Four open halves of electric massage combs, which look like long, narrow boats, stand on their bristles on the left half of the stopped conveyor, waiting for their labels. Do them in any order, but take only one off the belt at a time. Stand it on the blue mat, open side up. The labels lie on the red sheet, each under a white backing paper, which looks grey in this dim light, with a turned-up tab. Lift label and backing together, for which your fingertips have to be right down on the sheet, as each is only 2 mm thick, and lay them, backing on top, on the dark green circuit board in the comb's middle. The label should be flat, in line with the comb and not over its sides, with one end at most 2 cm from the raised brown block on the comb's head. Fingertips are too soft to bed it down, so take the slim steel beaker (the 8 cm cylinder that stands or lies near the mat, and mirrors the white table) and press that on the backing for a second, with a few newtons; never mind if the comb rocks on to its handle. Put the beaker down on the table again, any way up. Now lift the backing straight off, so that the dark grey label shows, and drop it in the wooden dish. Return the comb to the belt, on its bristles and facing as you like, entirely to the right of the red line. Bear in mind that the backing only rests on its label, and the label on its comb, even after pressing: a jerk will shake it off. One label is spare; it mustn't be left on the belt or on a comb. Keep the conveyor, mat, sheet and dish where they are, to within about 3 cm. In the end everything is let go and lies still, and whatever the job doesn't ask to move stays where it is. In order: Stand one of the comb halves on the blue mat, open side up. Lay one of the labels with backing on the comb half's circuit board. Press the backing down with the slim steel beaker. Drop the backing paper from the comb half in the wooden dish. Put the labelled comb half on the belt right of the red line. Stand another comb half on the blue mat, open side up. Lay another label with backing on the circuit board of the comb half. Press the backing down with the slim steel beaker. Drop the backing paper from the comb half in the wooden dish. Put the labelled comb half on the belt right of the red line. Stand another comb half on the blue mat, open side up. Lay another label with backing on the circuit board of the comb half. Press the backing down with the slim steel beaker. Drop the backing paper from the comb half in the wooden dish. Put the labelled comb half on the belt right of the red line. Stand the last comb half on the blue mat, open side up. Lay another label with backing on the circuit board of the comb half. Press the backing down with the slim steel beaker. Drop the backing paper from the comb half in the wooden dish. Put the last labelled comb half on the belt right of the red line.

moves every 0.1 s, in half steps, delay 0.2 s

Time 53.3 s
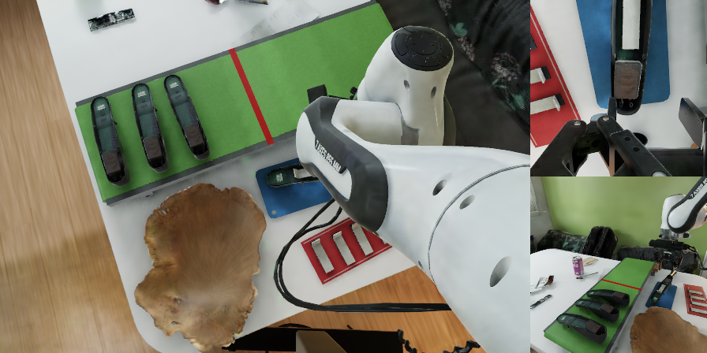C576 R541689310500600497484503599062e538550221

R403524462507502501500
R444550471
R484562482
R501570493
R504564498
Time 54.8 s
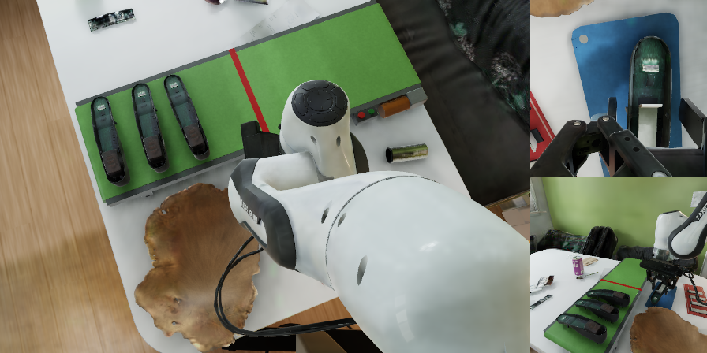C576 R518703303500600500485500599062e530553225

hold
hold
hold
hold
hold
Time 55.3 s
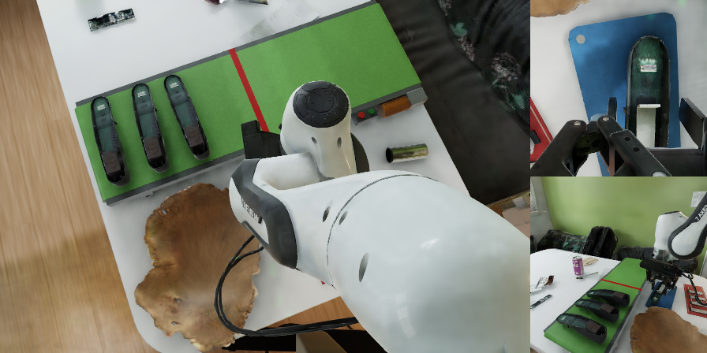C576 R518703303500600500485500599062e531553225

R501498498500498500460
R501498498500498500460
R501498498500498500460
R501498498500498500460
R501496498500500500460
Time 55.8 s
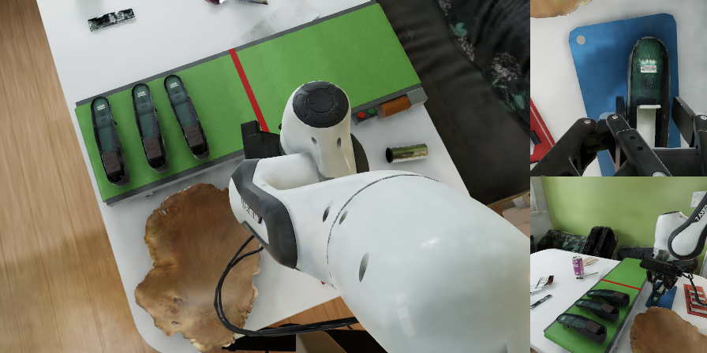C576 R518704303500600500485500599045e531553225

R501496498500500500469
R501494498500500500479
R501494498500500500482
R501476498500500500482
R501460498500500500482
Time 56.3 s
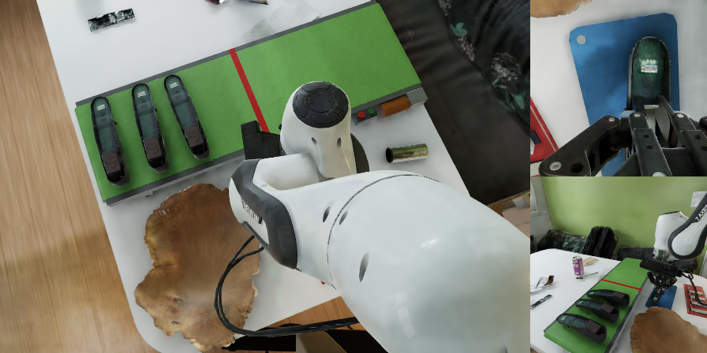C576 R518703303500600500485500599018e531553225

R501440498500492500490
R502424494497484500490
R496418482496462499490
R490416474496442499490
R472438452496428499490
R455462434496422499490
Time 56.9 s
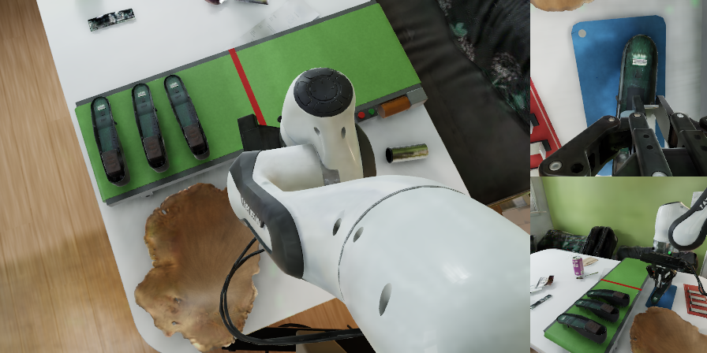C576 R517695304500600501474499597018e532550220

R443482420496418499490
R439492416496418499490
R439494419498418499490
R441494423500418500490
R440494425502418501490
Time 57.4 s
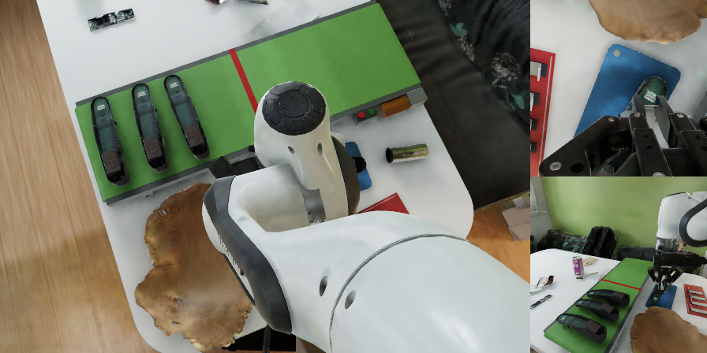C576 R507690294500600499432500573018e532545212

R439492426502418501490
R439492426503416500490
R437492428503416500490
R437492428503416500490
R438492430501418498490
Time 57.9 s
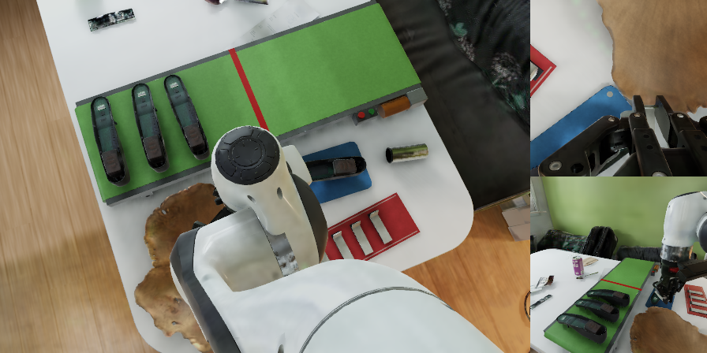C576 R494691280499600499404500529018e530543207

R442498434501418498490
R447504441502418501490
R457526451502434501490
R465544460502452501490
R476558476500472500490
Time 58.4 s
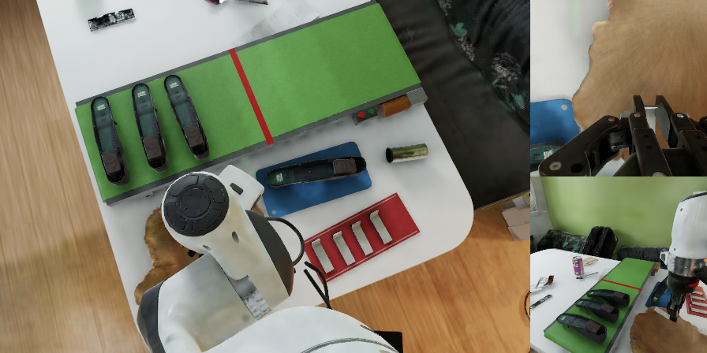C576 R482692266500600499404500474018e527542205

R483568486500484500490
R488554499499492502490
R493536505
R494518508
R493508512
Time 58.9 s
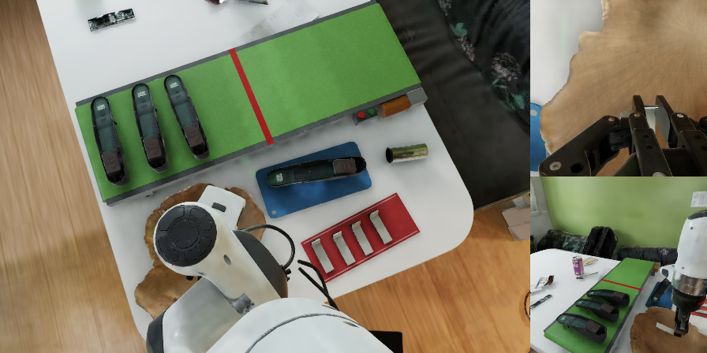C576 R479700262500600500408500461018e525544209

R493502512
R493502512
R494504511
R495504506
R496504502
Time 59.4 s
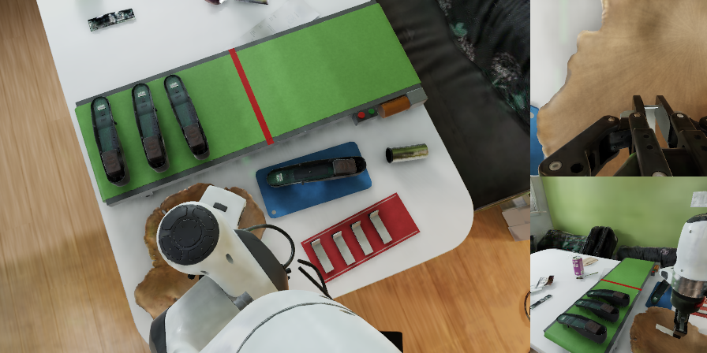C576 R479701263499600500408499461018e525545211

hold
hold
hold
hold
R503498500500502497522
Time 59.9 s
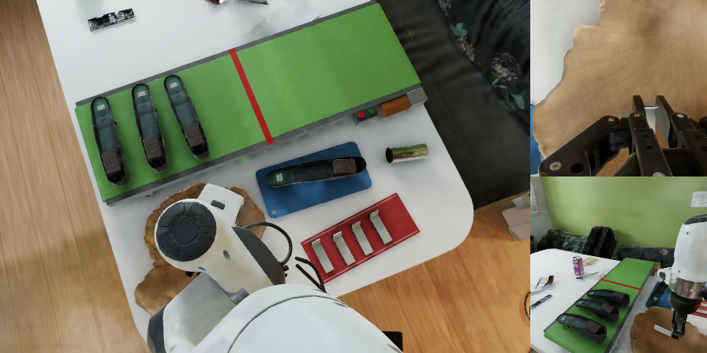C576 R478702263499600500408499461018e524546212

R503498500500500497522
R501498498498500499522
R501498498498500499514
R503478500500500500505
R503460500
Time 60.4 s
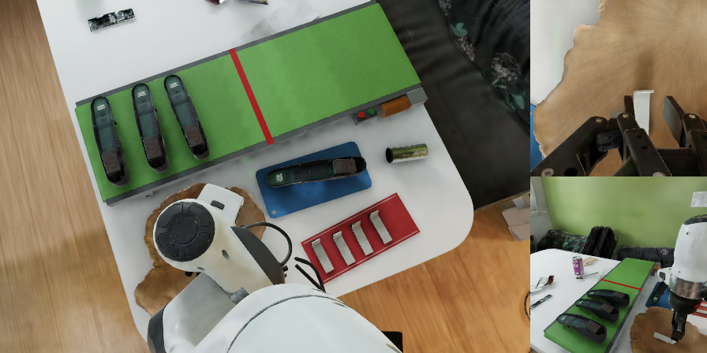C576 R478702264500600500408500462037e524546211

R523436513500488500500
R544416525500474500500
R583424550500452500509
R614442569502436501509
R632462578500424503514
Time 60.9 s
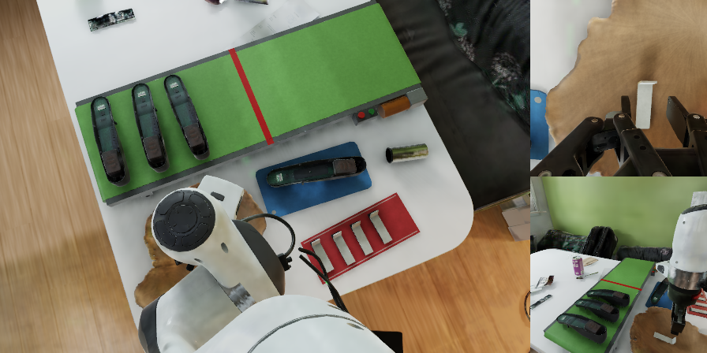C576 R481696266500600499410500456041e526544208

R638476581499420502506
R636482582499418502512
R630482584499416502506
R626482586498416503511
R623486589498416503506
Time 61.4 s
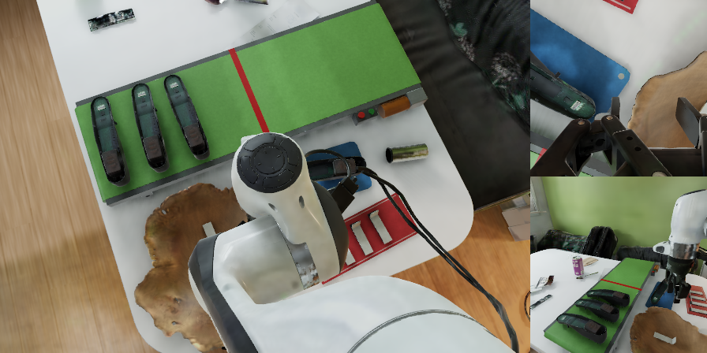C576 R506689282502600500440501420060e533542205

R621490592498416506513
R622494594498416506508
R610510587498422506511
R598526580498426506505
R561546558499448504500
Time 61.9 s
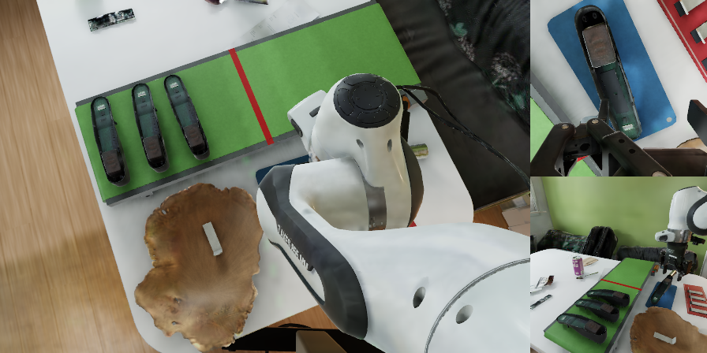C576 R531685298502600500488500401075e540543209

R532560538498468503500
R508550522499482502500
R499532517500490503500
R498514516505492504500
R498504516505494504500
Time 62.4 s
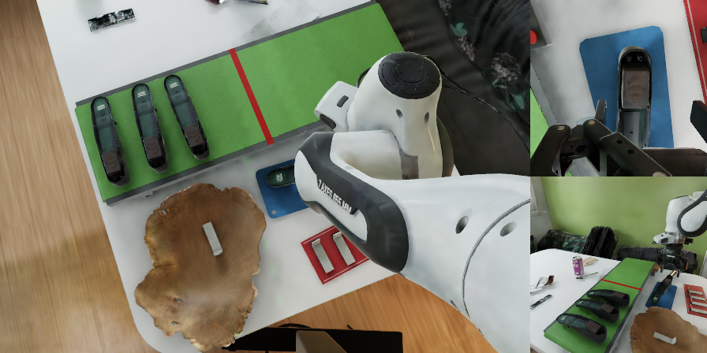C576 R542692305501600497512497401080e545548218

R499500514506494502500
R499500512506494502500
R498502509503496502500
R499504504
R499504502
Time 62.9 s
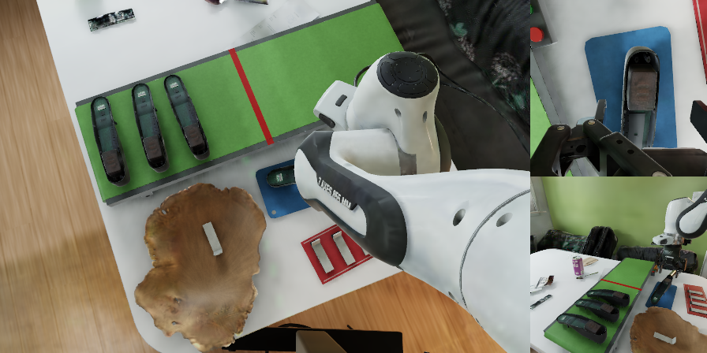C576 R541693306501600499514498401080e545549220

hold
hold
hold
hold
hold
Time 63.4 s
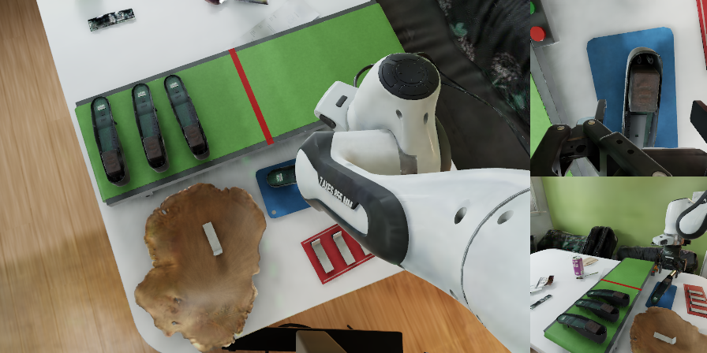C576 R541693307501600499515499401080e546549220

hold
hold
hold
hold
R501514498
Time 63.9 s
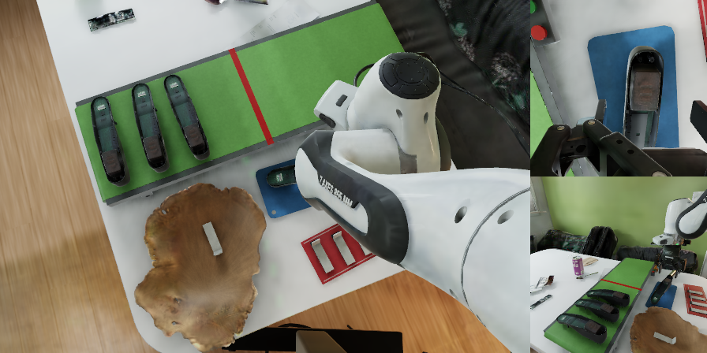C576 R541693307500600499515499401080e546550221

R503530500
R503550500
R506566502
R508568503501498498500
R511566506
R511544506502498497490
R508524506502498497490
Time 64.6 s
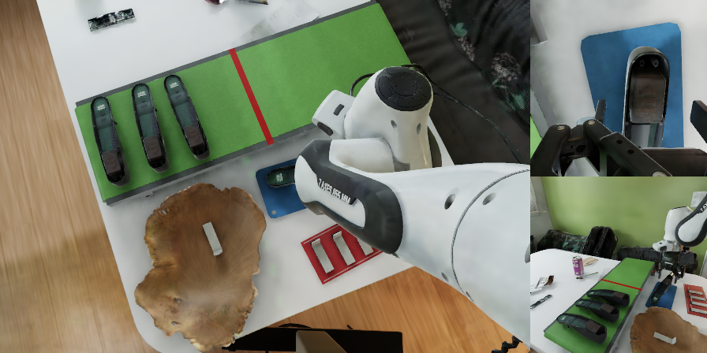C576 R541702306498600499515499401080e547553225

R508508506501498496482
R508500506502498494491
R508498503502498494460
R506498502501498496460
R504498501501500496460
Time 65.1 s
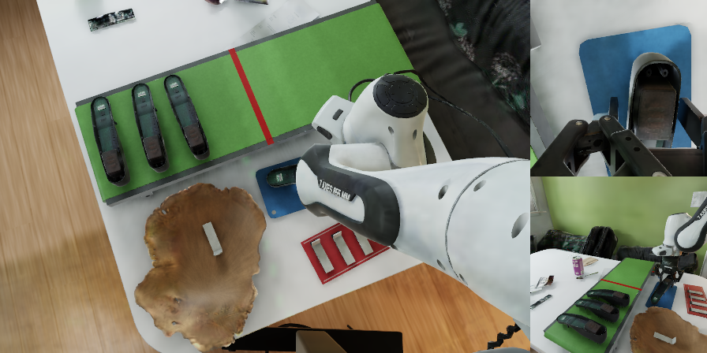C576 R541706307498600499515499401059e548556229

R503498500501500496460
R500498500501502498460
R500498500501502498460
R501480498500502500460
R501462498
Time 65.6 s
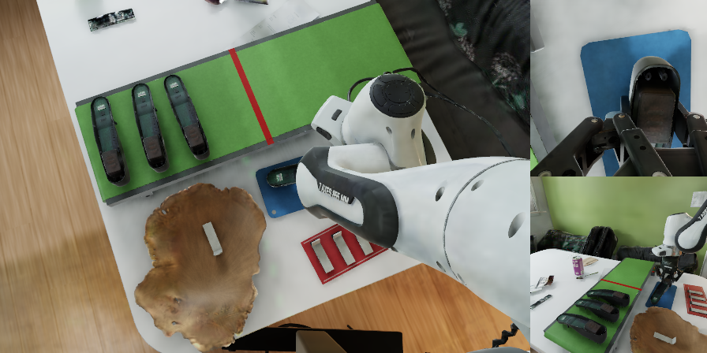C576 R542706307500600499517499401040e548556228

R501428498
R501396496
R499368492497520500490
R496350486498538503490
R501354493498556503490
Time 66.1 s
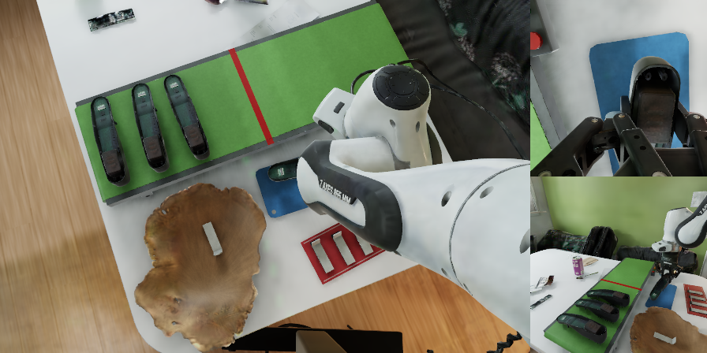C576 R542699309501600501515501401040e547553225

R504364501498564503490
R515398532498570503490
R527430562496572505490
R538464594495574506490
R544488616495574506490
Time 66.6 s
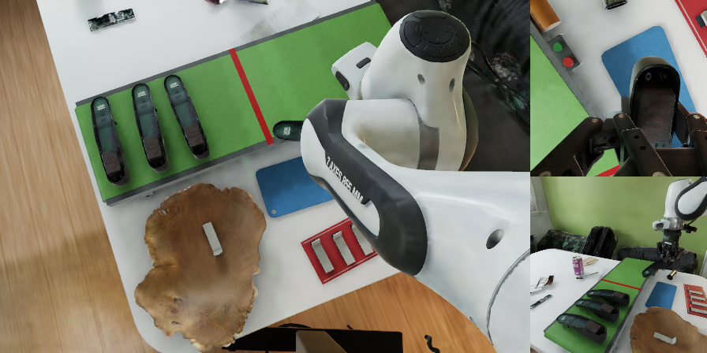C576 R544676313502600502479502402040e544545214

R543504633494574508490
R541512645494572508490
R540514649494572508490
R539512651495572506490
R539512648497572508490
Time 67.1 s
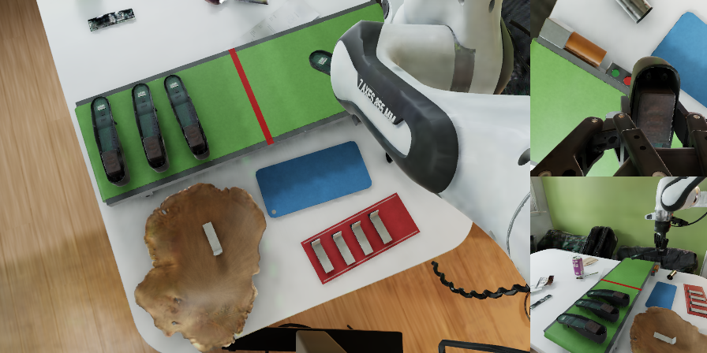C576 R555671333503600502436503423040e547553224

R536512645497572508490
R524542615495554509490
R515572588495536509490
R502588555497520508490
R495588532497510508490
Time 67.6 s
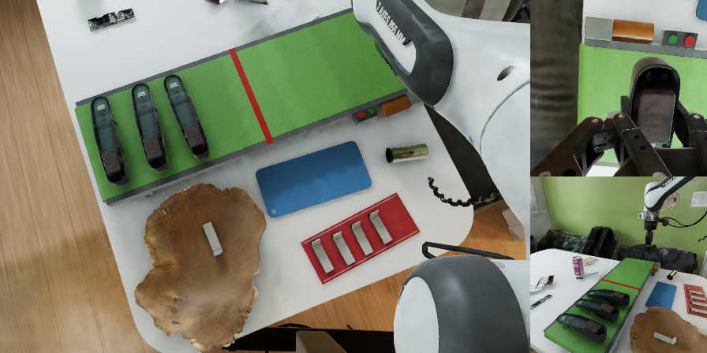C576 R563674356503600501410503456040e549569241

R492570519497504508490
R492554517499502507490
R493536515501502506490
R493528512501502506490
R494522511501502506490
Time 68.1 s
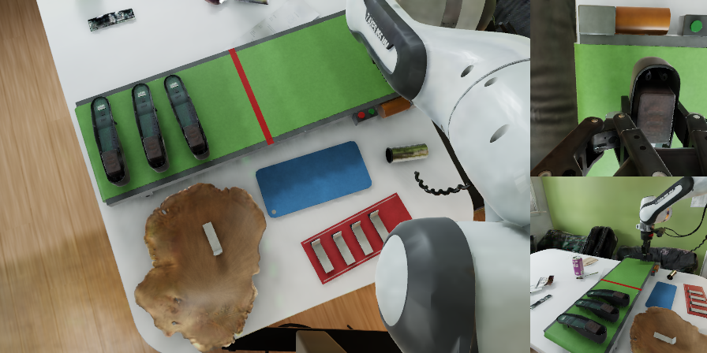C576 R564689359502600499408502461040e550581248

R495520509501500506490
R495514509501500506490
R495508509501500506490
R495502509501500506490
R495500509501500506490
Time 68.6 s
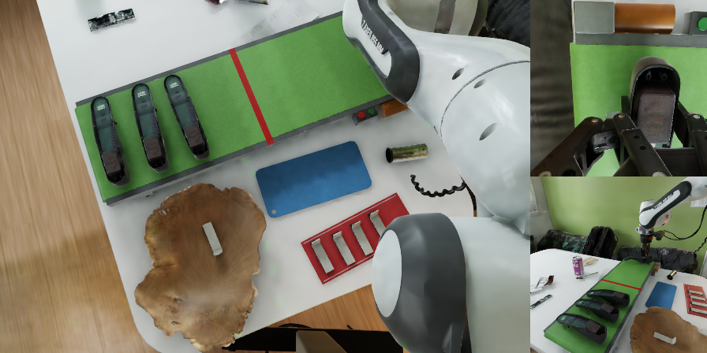C576 R564693360502600499408502462040e550584249

R497500508501500506490
R495500506501500506490
R496502505
hold
hold
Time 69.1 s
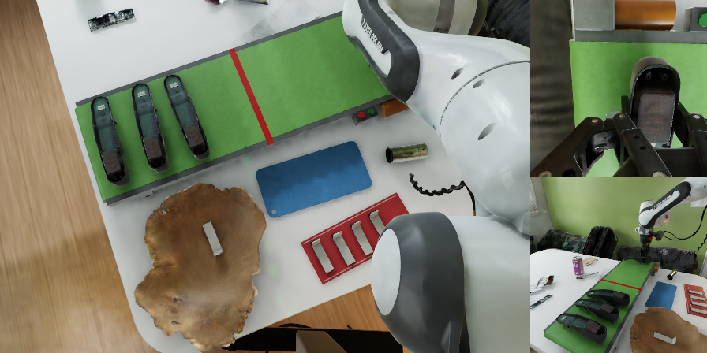C576 R563693361501600499407501462040e550584249

hold
hold
R501498496
R501498496
R501498496
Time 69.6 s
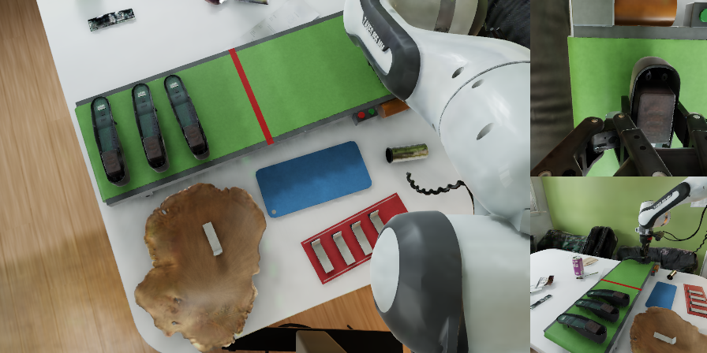C576 R563694361500600500408500462040e550585250

R500498497
R497498498
R497498498
hold
hold
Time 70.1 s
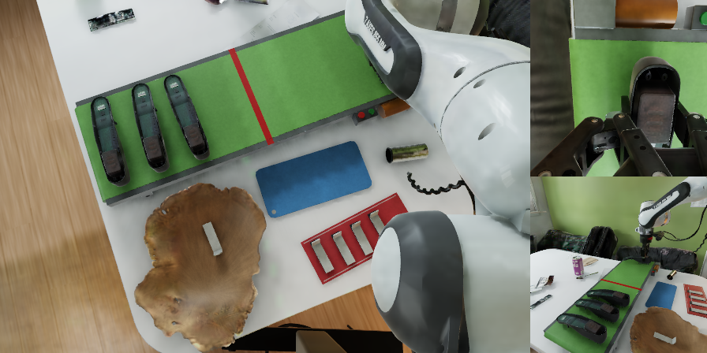C576 R563694361500600499408500461040e550585250

hold
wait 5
R501498498500502500516
R501498498500502500516
R500498497500500500516
R498498499500500500510
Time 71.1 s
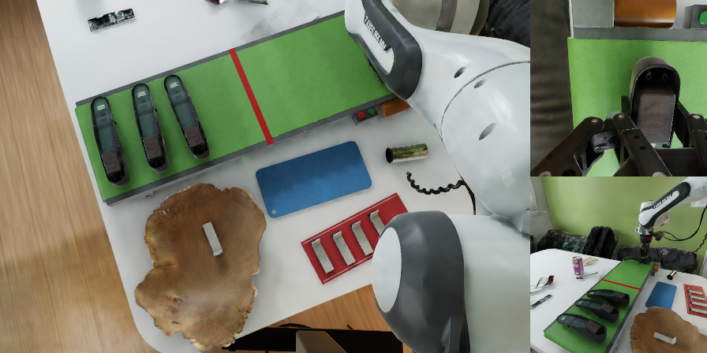C576 R563693361500600499408499462043e551585250

R498480499
R500462497
R483430489
R468402482
R424418461
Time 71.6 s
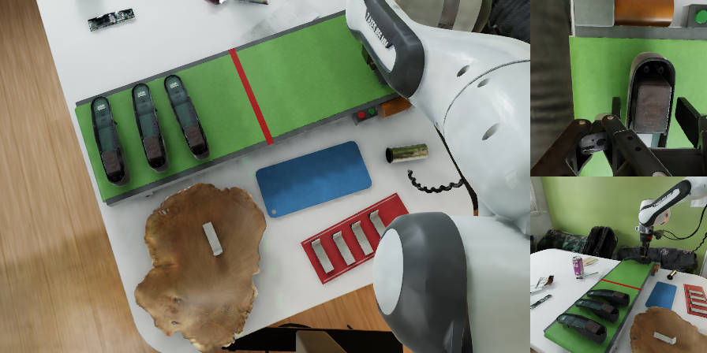C576 R563690361500600500408499461056e550583249

R386442438
R357474420
R344492410
R347500413501500496500
R356500412
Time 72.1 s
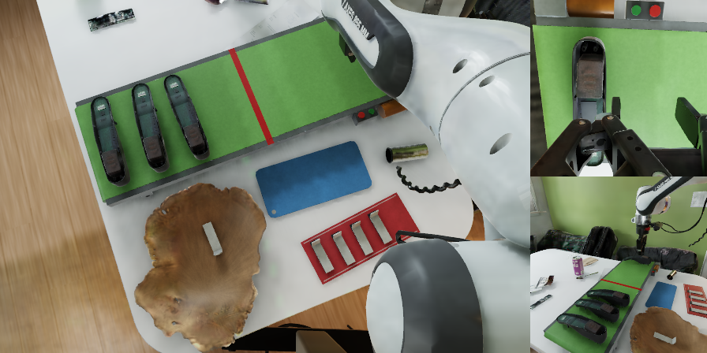C576 R545677356498600499408497460056e545572243

R363496415504500495500
R366494418505502494500
R369494420505502494500
R368494422506502492500
R366494425505500494505
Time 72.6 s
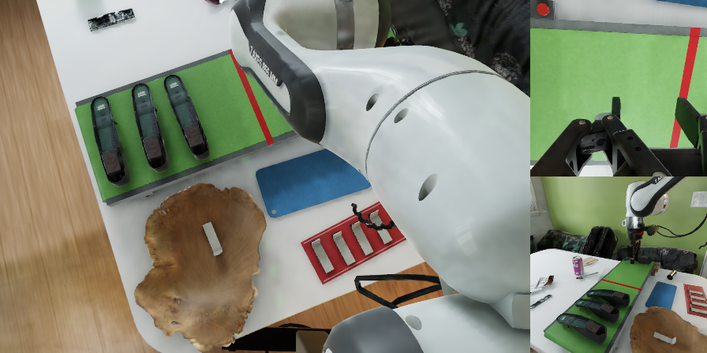C576 R514676341497600497409496459056e535562235

R366494428505500494505
R366494430507500495505
R367496433507502495500
R379510440507502495500
R388524448507502495500
